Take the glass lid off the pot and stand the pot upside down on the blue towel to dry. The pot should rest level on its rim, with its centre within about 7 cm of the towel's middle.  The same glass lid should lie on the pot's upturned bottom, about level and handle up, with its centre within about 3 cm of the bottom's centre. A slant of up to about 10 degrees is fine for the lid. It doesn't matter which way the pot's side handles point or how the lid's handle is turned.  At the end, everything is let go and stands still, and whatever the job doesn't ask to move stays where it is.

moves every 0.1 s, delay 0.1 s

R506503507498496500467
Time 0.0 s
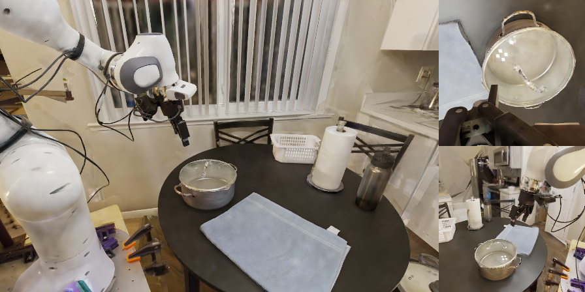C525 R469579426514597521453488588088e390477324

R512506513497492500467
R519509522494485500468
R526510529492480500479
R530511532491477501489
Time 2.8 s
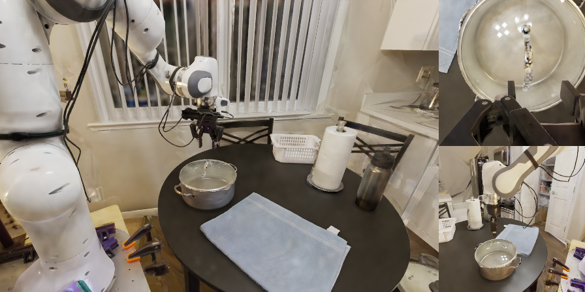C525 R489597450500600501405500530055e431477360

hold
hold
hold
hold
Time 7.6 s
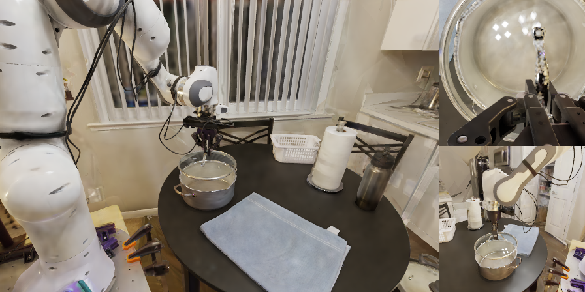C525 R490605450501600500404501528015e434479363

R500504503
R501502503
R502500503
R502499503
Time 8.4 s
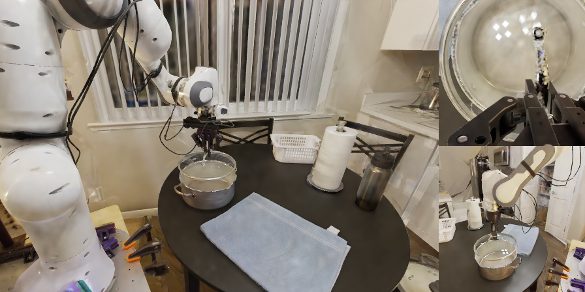C525 R490606451500600500404500527015e435479364

hold
R498501512500499500490
R496501525500498500490
R494501539500496500490
R492501547499495500490
R491502548498495500490
R491502548497495500490
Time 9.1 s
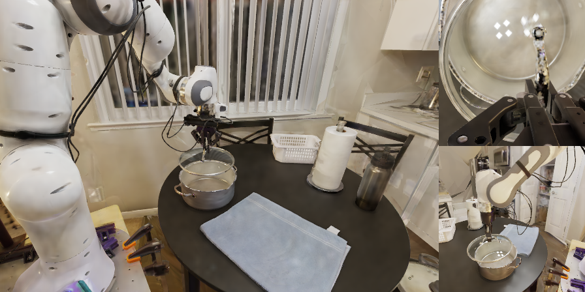C525 R488605461500600502403499523015e438482368

R492502547497494500490
R494502545497494499490
R494502546497494499490
R494502546496494499490
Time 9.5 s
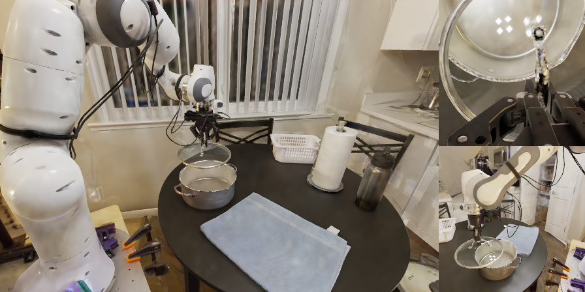C525 R485605475499600503401499516015e442487375

R494503545496494499490
R494503547496494499490
R494503548497494499490
R494503547497494499490
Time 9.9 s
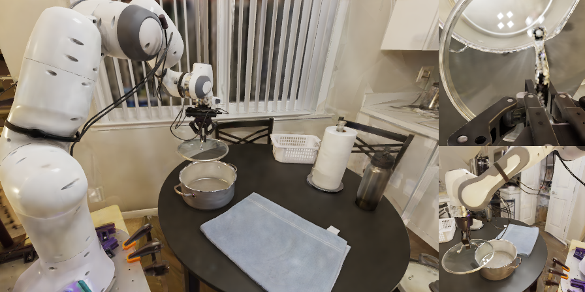C525 R482605488499600502400499509015e444493383

R494504548497494498490
R494504549497493498490
R494504548497493498490
R494510548497493499490
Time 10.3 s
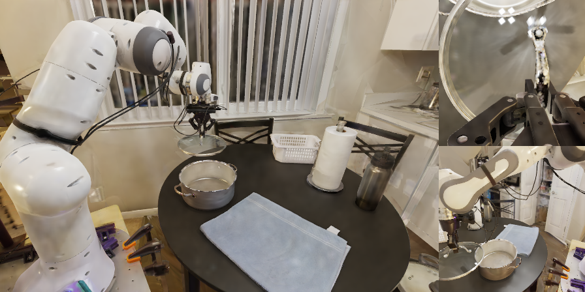C525 R480605502499600503400499503015e446501391

R494515548497492499490
R495519544497492499490
R497532532497493498490
R499542521497493498490
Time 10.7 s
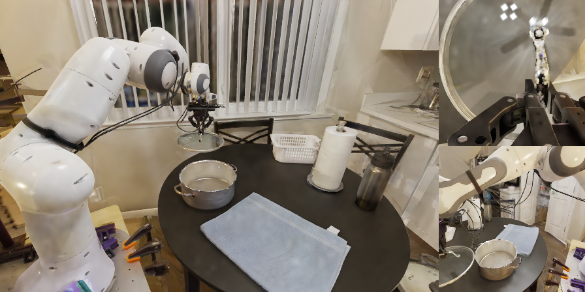C525 R477608515498600502400498497015e447512400

R501547511497493498490
R503550504497495498490
R503550501498496497490
R503547500499497497490
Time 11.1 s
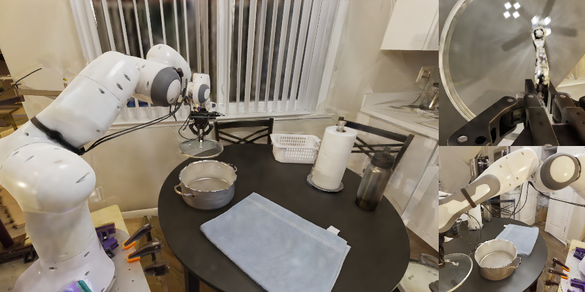C525 R477621517497600500400497493015e448522405

R502544499499497496490
R502538499499497496490
R501532498499497496490
R500527499500497496490
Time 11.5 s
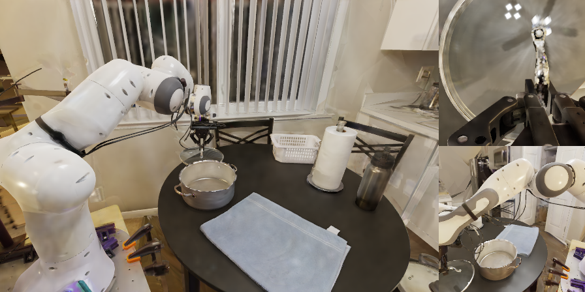C525 R478633517497600500400497493015e449528407

R500522499500497496490
R500518498499497496490
R499515497499497496490
R499514497499497496490
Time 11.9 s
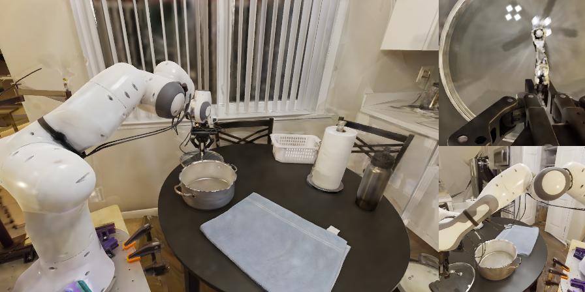C525 R478639517497600501400497492015e450531407

R499514498499497496490
R499515498498497496490
R498515498498497496490
R499513499499497496490
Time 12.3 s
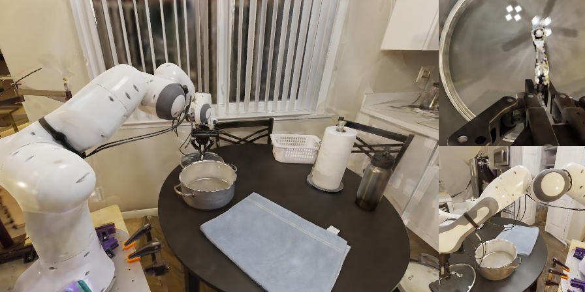C525 R478641516497600501400497493015e450532408

R499509500499497496490
R499507500499497496490
R499505500499497496490
R499505500499497496490
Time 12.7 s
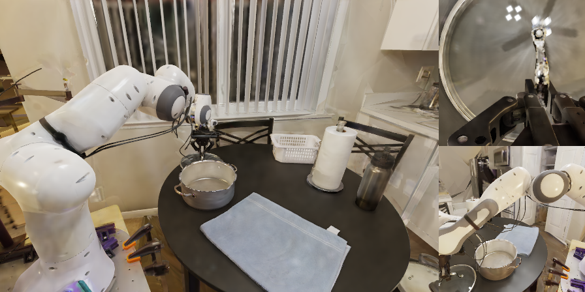C525 R478643516496600501400497492015e450533408

R499505500499497496490
R498505500499498497490
R498504500
R499502499
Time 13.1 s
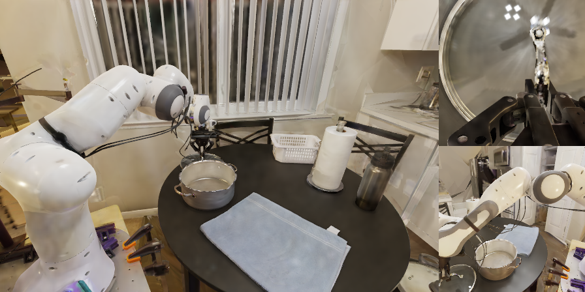C525 R478644516499600500400499490015e449533409

R501501499
R502501498
R502501498
hold
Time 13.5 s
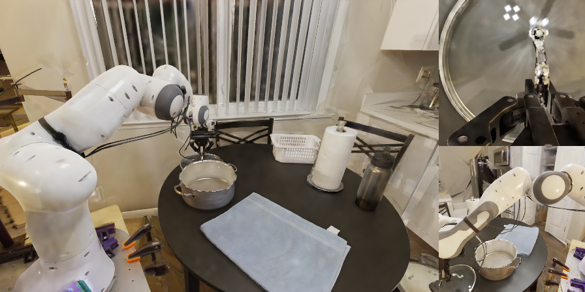C525 R478644516500600500401500490015e449533409

hold
hold
hold
R499500499500500500525
R499500499500500500525
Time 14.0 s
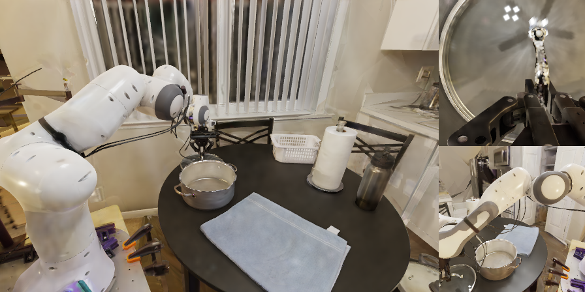C525 R478644516500600500401500490015e449533409

R499500499500500500525
R499501498499500500516
R498502497499500500507
R498502497
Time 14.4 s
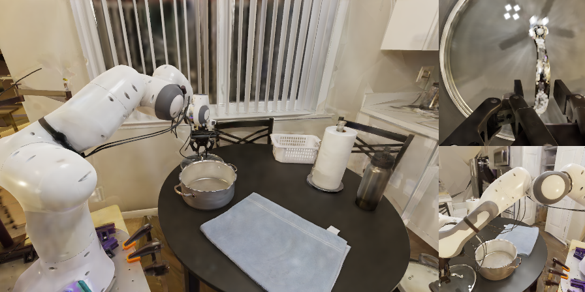C525 R478644517500600500401500490040e449533409

R498502497
R498502497
R497502497
R497502498
R498502498
hold
R500487499
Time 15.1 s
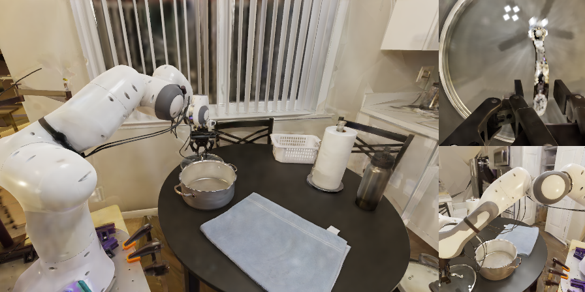C525 R478644516500600500401500490040e449533409

R500474499
R500453499
R500435498499499501500
R498427489499496501500
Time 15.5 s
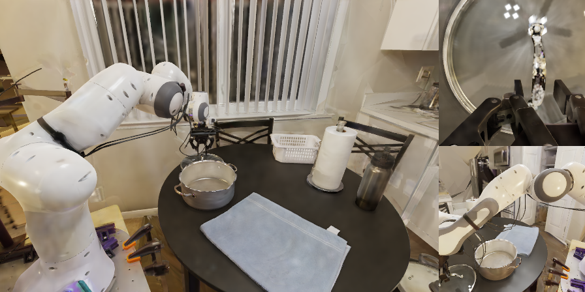C525 R478638517501600500401501490040e448530408

R496426480500493501500
R492446465500491501488
R489466452499490501488
R488483445499490501490
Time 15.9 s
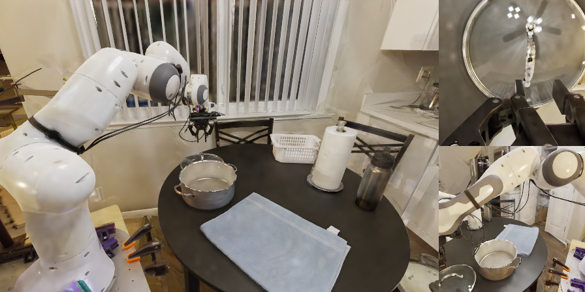C525 R478618514502600501401502485033e448517402

R487492443500490501500
R487496443501489501500
R487495445502489501500
R488493445502489500500
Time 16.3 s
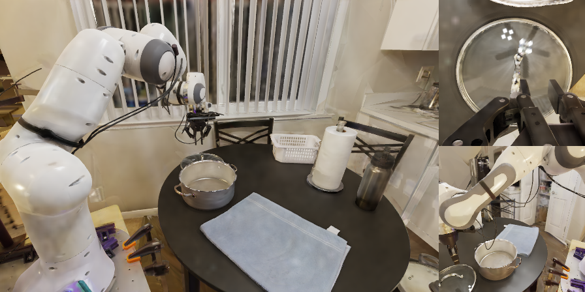C525 R475616500502600499403501477028e447504393

R488492445503489500500
R488491447503490500500
R488490448503490501500
R488489448503489501500
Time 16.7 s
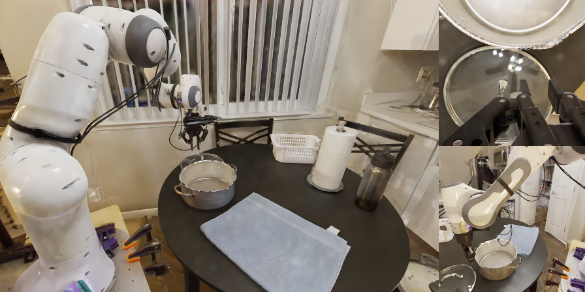C525 R472617485503600498406502467028e444494384

R489489450504489500500
R490489451504489500500
R490489451504490500500
R490488453504490500500
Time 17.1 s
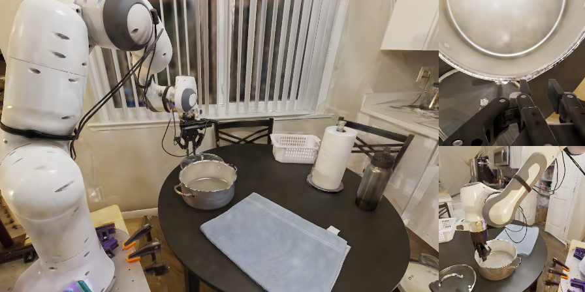C525 R468616470502600498409501458028e440486375

R491488453504490499500
R492487453505490499500
R492487455505490499500
R493487455505490499500
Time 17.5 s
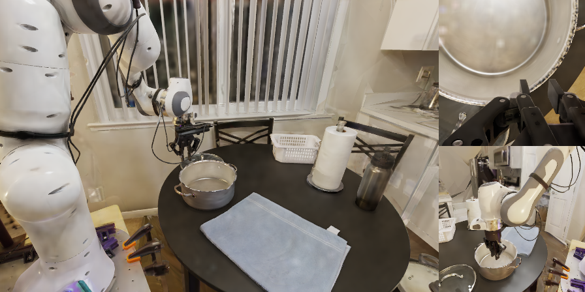C525 R465616455502600498414501450028e433480366

R493486455504490498500
R494486457504491498500
R494487457505491498500
R495488459505492498500
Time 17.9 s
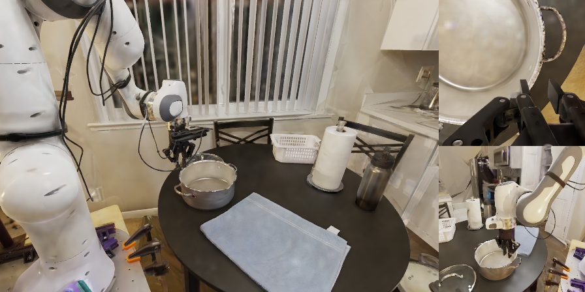C525 R462616440501600498418500442028e425476358

R497489462505493497500
R500489473505494497500
R503495484505495497500
R504500493506496498500
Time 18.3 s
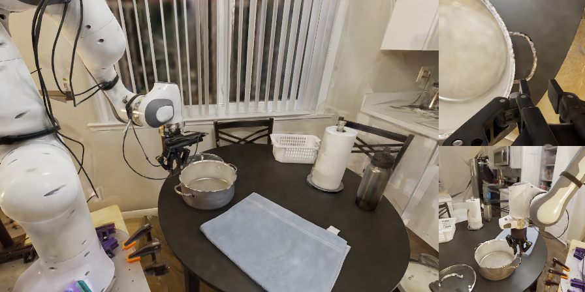C525 R459616427502600498422501438028e416473351

R505505499505497498500
R505506502505497499500
R505505504505497499500
R506504507505497500500
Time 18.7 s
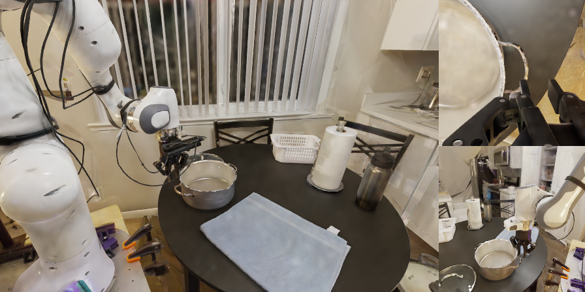C525 R458619423504600499423502436028e415473350

R506504508504498500500
R507505509504498500500
R507505509504498500500
R508504509504498500500
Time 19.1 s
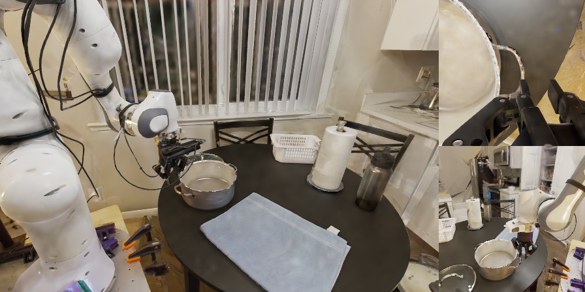C525 R458621421504600500424503436028e415473350

R509502510504498499500
R509499511504498499500
R510497512504498499500
R510496512504498499500
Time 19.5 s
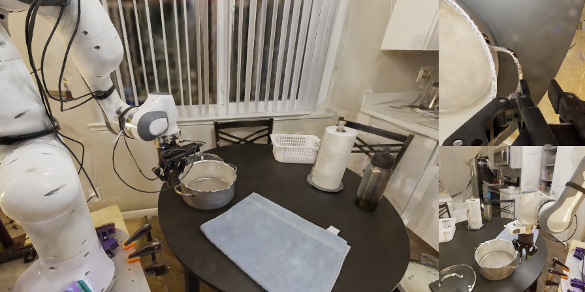C525 R457623421503600500424503435028e416473351

R510496512504498499500
R508497510503498500500
R505498508
R503499507
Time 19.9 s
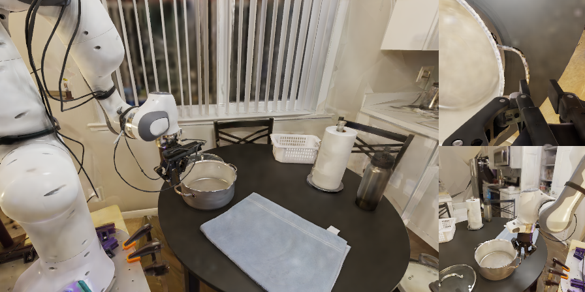C525 R459622422505600503425505434028e417473351

R501500506
R499500504
R499500501
R498500500
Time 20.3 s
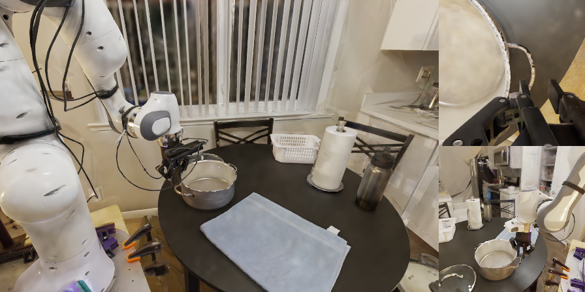C525 R460622424504600504425505434028e418474352

hold
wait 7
R498506499499502500500
R497513498
R497522498499503500500
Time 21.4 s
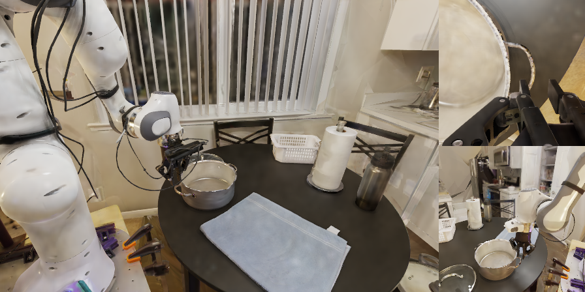C525 R460622424503600503425505434028e419474353

R499527499500504499500
R500528500500504499500
R500522500500504500500
R501519500501503500500
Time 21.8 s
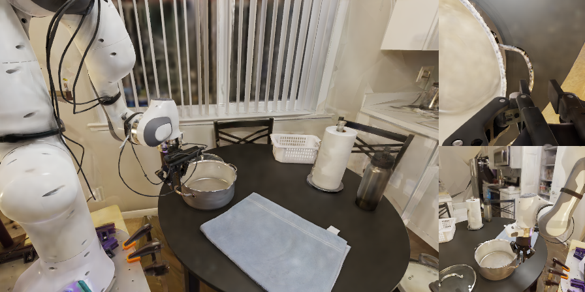C525 R459628424504600502424504435028e423475356

R502515502
R504514502
R504513502
R504513502
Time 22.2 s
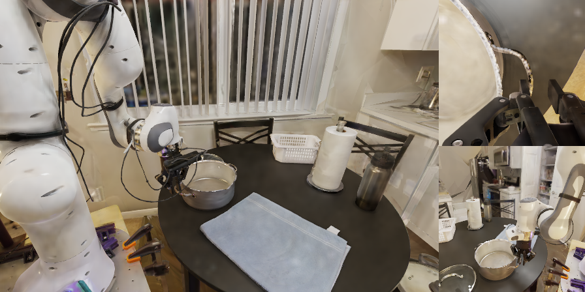C525 R458632423504600503424504435028e428476359

R503513503
R502513504
R501510504
R500507505
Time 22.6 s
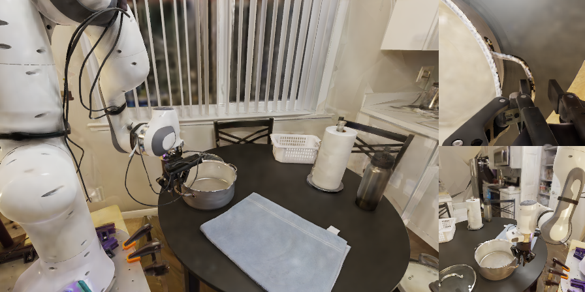C525 R459635423504600503424505436028e431477361

R500504505
R500503505
R500502504
R500502503
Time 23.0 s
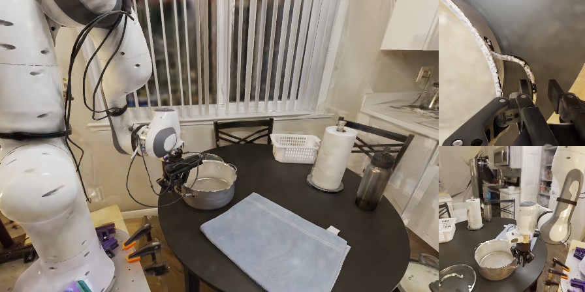C525 R459636423504600503423504436028e433478362

R500502502
R500502502
hold
hold
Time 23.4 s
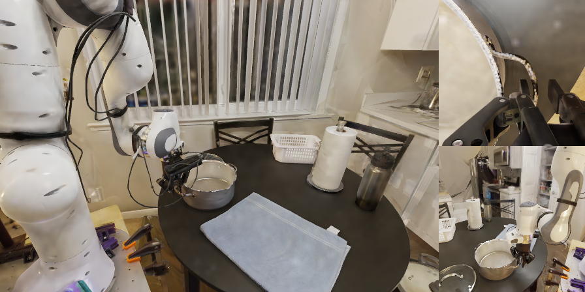C525 R459637424504600503423505437028e433478363

hold
hold
hold
hold
R500499499500500500472
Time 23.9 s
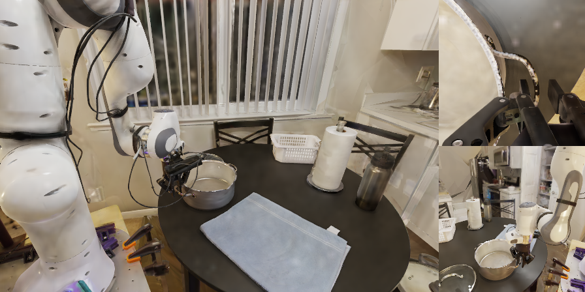C525 R459637424504600503423505437028e434479363

R500499499500500500472
R500499499500500500475
R500500499500500500485
R499500498499500500491
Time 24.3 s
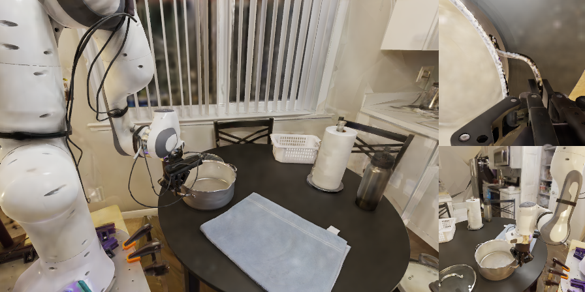C525 R460637425504600504423506437009e434479363

R499500498499500500491
R499500498499500500491
R499500498
R499500498
R499500498
R499500498
R496499502499503500491
R493498506499507500491
R490498512499512500491
R488498517499515500491
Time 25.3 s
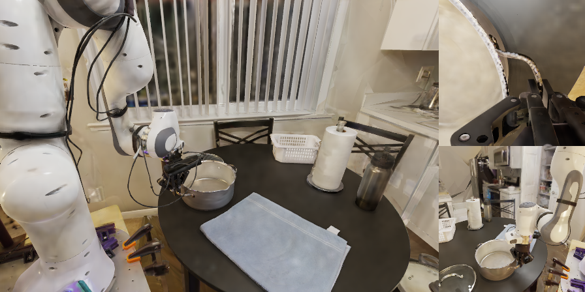C525 R458637425504600503420505440009e433479363

R489498521500517500491
R492498524500518500491
R495498526500519499491
R497498527500520499491
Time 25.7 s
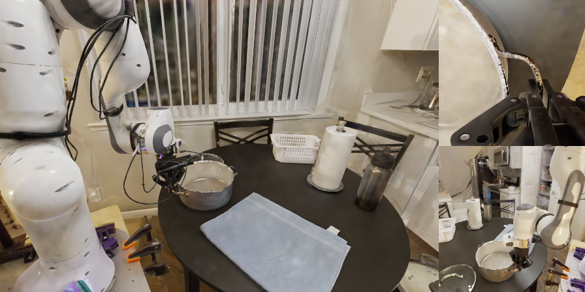C525 R453637430504600502412505453009e432479366

R499498528500520499491
R500498528500520500491
R502498529500519500491
R503498529500519500491
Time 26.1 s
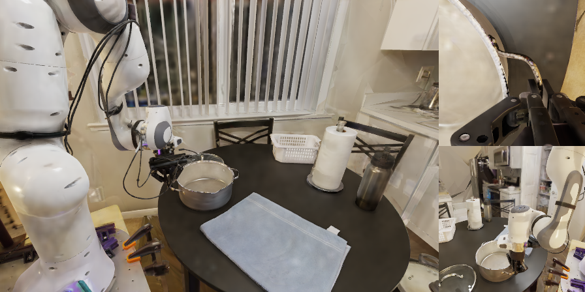C525 R450637436505600501405505470009e432480369

R503498530500520499491
R503499530500520499491
R504499530500520500491
R505499530500520500491
